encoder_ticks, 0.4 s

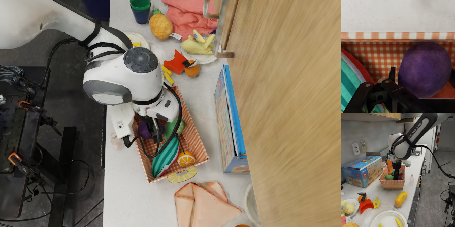R joints -7 27 2 -113 -1 141 -22, 615 -56 39, 1 -1 -100, -31 95 -1, 76. Camera 662 -425 848, 1 46 -89, 100 -3 0
1969,2355,2069,763,2034,3650,1795,76

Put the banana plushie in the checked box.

1974,2209,2077,716,2031,3605,1816,76
